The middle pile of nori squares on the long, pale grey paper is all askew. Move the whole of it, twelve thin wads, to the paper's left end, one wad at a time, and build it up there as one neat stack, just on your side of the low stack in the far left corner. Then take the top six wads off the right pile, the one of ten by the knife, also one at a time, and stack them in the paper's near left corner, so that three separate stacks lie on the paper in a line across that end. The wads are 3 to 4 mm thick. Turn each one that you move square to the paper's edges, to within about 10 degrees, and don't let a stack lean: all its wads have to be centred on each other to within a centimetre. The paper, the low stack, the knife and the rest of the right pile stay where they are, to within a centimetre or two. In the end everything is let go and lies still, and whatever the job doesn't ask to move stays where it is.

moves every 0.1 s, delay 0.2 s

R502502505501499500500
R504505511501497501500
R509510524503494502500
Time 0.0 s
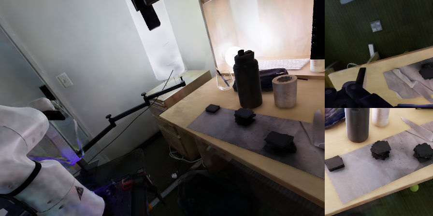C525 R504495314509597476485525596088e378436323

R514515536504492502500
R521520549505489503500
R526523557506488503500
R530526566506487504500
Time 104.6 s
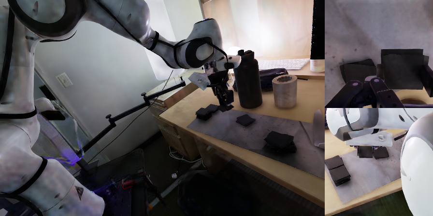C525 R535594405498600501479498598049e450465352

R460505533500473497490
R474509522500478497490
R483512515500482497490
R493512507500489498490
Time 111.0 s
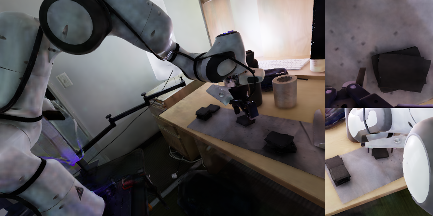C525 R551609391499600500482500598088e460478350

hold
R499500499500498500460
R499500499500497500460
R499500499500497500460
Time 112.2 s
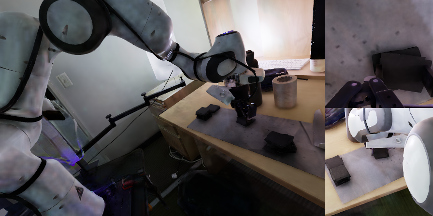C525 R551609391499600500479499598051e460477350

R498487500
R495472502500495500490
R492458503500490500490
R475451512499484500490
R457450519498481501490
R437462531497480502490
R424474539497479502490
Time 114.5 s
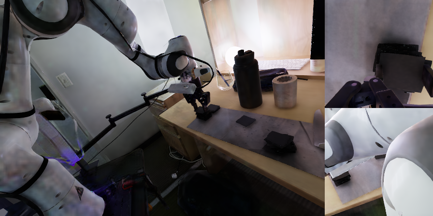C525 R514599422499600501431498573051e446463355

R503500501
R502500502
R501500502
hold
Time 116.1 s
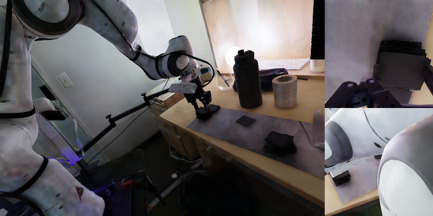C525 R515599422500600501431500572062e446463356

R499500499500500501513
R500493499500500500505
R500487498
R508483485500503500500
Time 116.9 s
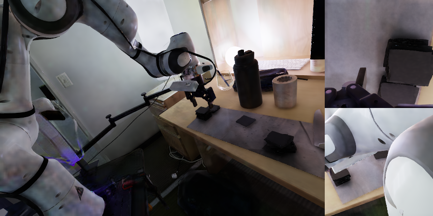C525 R519596418500600500434500575088e446462354

R556493439501510501500
R560502449502509501500
R563512461502509501500
R551529478502508501500
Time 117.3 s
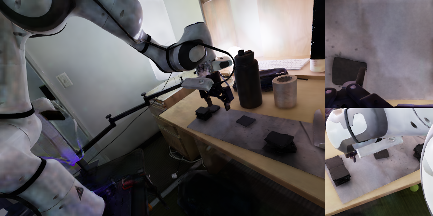C525 R533593399500600499445501583088e449462348

R540542490502508501500
R524544500502506501500
R514540505502505501500
R509529506502504500500
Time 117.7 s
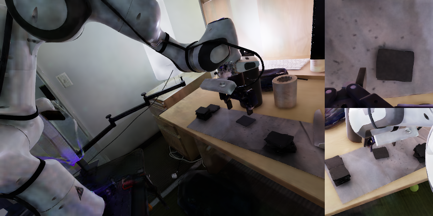C525 R548599389500600499454501589088e456470345

R507520507502503499500
R507511506502502498500
R506507505
R505503505
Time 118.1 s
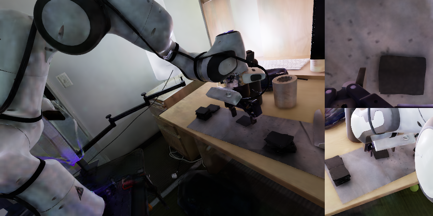C525 R549609389498600499456500590088e461477347

R504502504
R504501504
R504501503
R504501503
R504501503
R502501503
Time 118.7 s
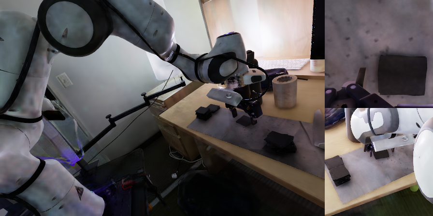C525 R550610389498600499457500590088e461478347

R501501502
hold
hold
hold
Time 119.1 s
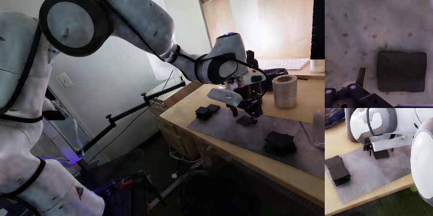C525 R551610390500600500458500591088e461479348

hold
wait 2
R499500499500499500460
R499500499500499500460
R499500499500499500460
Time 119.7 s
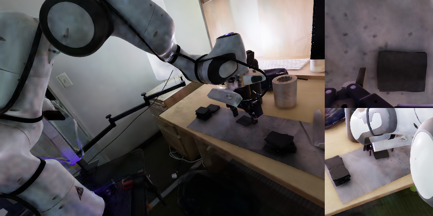C525 R551610390500600500458500591087e461479348

R499500499500499500460
R499500500500499500460
R499500499500499500460
R499500498500500501460
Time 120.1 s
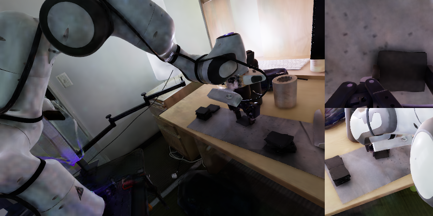C525 R551610390500600500458500591056e461479348

R499500498500500501460
R499500498500500501460
R499500498
R499494498
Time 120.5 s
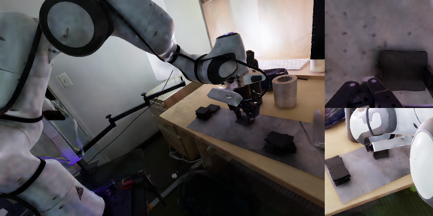C525 R551610390500600500457500590054e461478348

R499487498
R496471500500498501490
R493455502500497501490
R473446511500495501490
R454442520500494501490
R432455533500493502490
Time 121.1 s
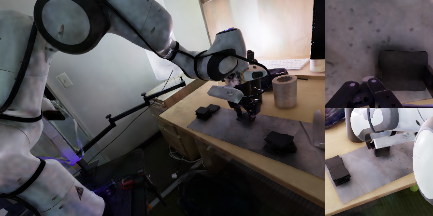C525 R552605390501600500455500589054e459475347

R419468541499493502490
R420482549498493501490
R428490554499495500490
R444496552499496499490
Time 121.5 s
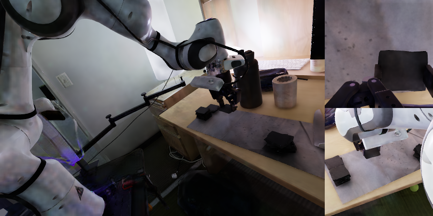C525 R536594400499600501448498585054e451465348

R458499547499496498490
R474503536499498497490
R485506527499499497490
R494508516
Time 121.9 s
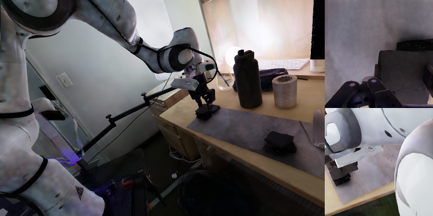C525 R518594417497600501442498581054e445461353

R500511510
R503510506
R504508505500502498490
R505504505500502498490
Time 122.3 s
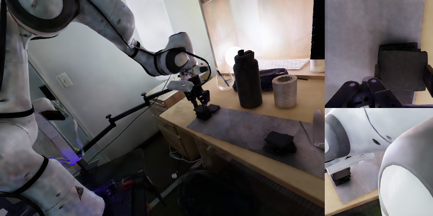C525 R514597421497600501440498580054e444461356

R506501505499502497490
R506499505499502497490
R506499505499502497490
R506499505500502498490
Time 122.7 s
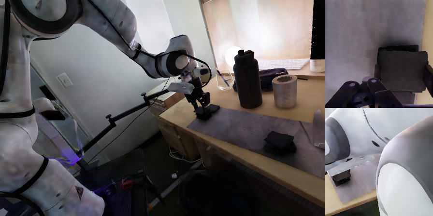C525 R514599421497600501440498580054e445462356

R506499505500502498490
R505499505
R504499505
R502500504
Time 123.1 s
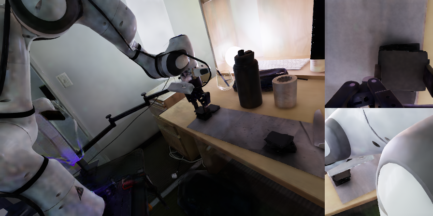C525 R514598421498600500440499580054e445462356

R501500504
R500501502
hold
hold
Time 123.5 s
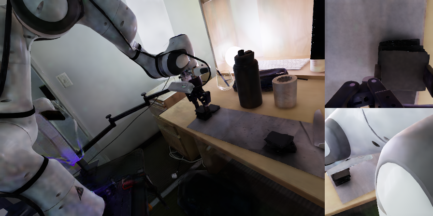C525 R515598422499600500441499581054e446463356

hold
hold
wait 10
R499499499500500500534
R499499499500500500534
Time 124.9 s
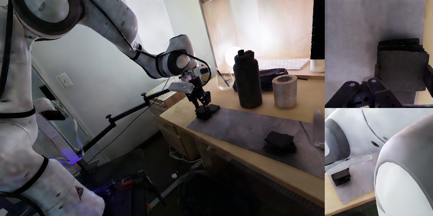C525 R515598422499600501441499581054e446463356

R499499499500500500534
R499499499500500500527
R499499499500500500519
R499499499500500500510
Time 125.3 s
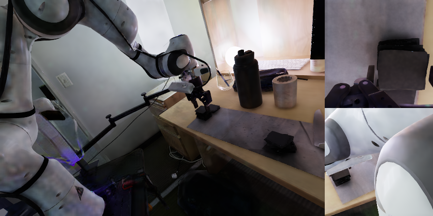C525 R515598422499600501441499581073e446463356

R499493498
R500486497
R507482484
R514480470
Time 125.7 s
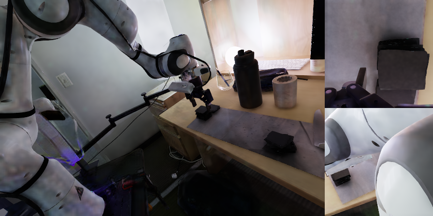C525 R516598422499600501441499581088e446463356

R523484451499501500500
R529489437
R533494425
R536497419
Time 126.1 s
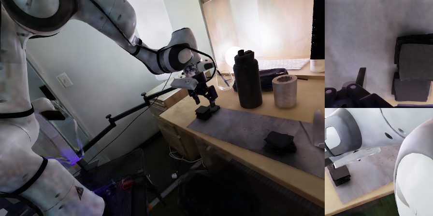C525 R522593414500600500442500582088e446461352

R537498418500500501500
R538498419
R538498422
R539498424502500501500
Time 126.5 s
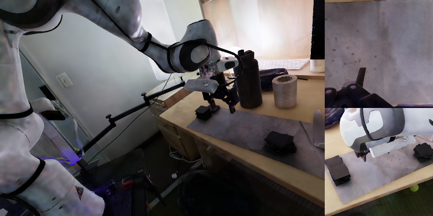C525 R534593389501600499444501583088e448459343

R540499430
R540502434
R537509446502500501500
R533516455
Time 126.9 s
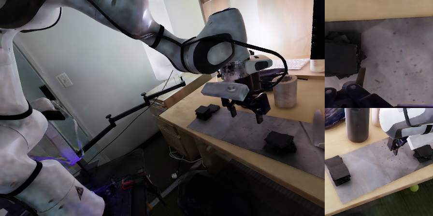C525 R545591364501600499445501583088e451460334

R525524472
R519528485
R513527497
R510523503
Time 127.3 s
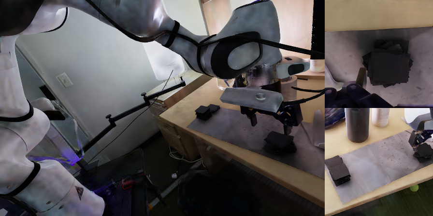C525 R553594348500600499446501584088e455463328

R509517504
R509512504
R509508504
R509506504
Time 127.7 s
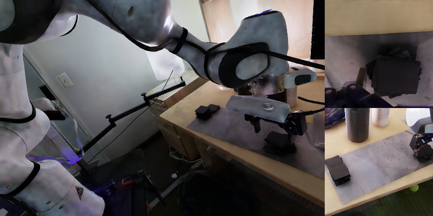C525 R554600347498600499446500584088e458467328

R509505504
R509505504
R507505503
R505505502
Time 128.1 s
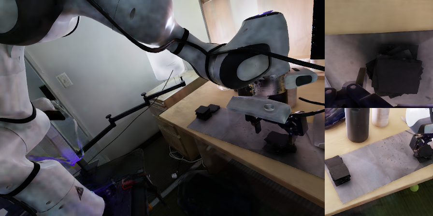C525 R554600347499600500445499584088e458468328

R503503501
hold
hold
hold
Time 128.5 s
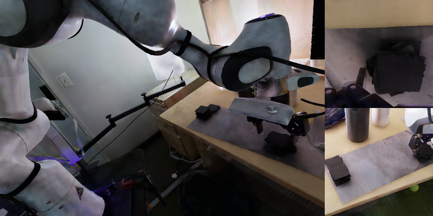C525 R556602348500600501445499583088e459469329

hold
R498499499
R498499500
R498499500
R498499500
R498499500
R498499500
R498499500
R498499500
R498499500
R498499500
R498499500
R498499500
R498499500
R498499500
R498499500500501501460
R498499500500502501460
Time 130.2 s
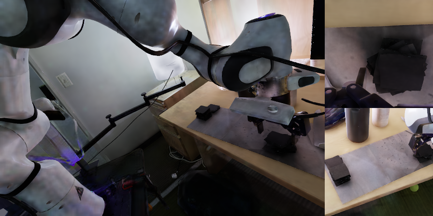C525 R556602348500600501445499583088e459470329

R498499500500502501460
R498499500499501501460
R499499499499501501460
R499499499499501500460
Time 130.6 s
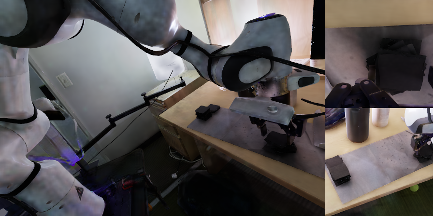C525 R556602348500600501445499583063e459470329

R499500500499501500460
R500501500499501500460
R500501500499501500460
hold
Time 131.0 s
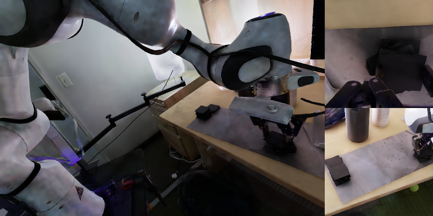C525 R556601348499600501445499584051e459469329

R501494498
R501488498
R493481508500499500490
R484476518500497500490
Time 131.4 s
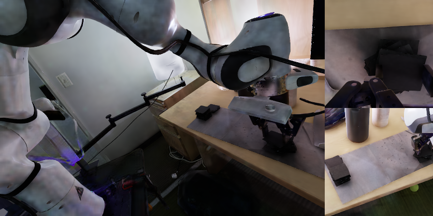C525 R556601348499600500446499584051e459469329

R470480534500496500490
R458484547500496500490
R448490557500496500490
R444494562500495499490
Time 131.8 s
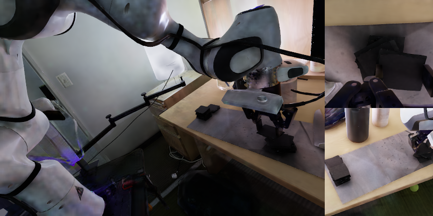C525 R552596354499600500444499583051e455465331

R443497563500495498490
R443498562500495497490
R444498561501495497490
R445497560501495497490
